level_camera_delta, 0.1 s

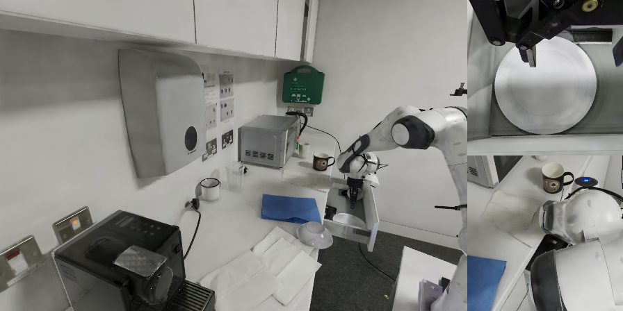R 638 697 1051, 0 99 -12, 43 11 90, 85. Camera 591, 0 36 93, 100 1 0

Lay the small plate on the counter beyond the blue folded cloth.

R499502504499500499501
